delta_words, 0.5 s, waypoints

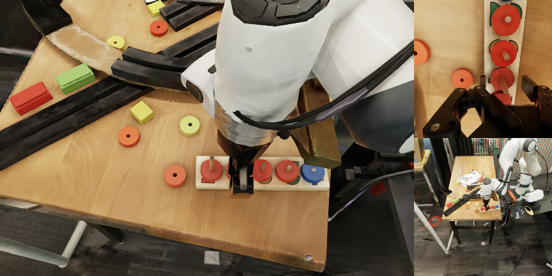R 48 514 208, 0 100 0, -2 0 -100, 53. Camera 544, 0 89 46, 100 0 0

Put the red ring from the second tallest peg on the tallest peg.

R right 2 away 1 tipaway 0 close 3
